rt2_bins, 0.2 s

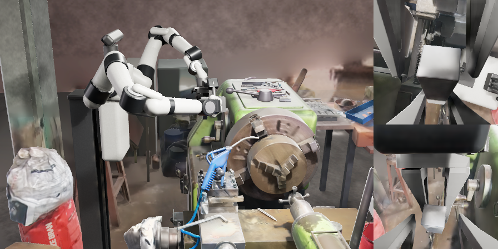R 398 10 60, -30 92 -26, 95 31 0, 43. L 384 46 28, 14 -46 -88, -95 -31 1, 21. Camera 494 -1751 610, -10 93 -34, 99 11 0

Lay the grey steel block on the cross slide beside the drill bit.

0 127 132 127 129 129 128 132 128 128 128 128 128 128 255
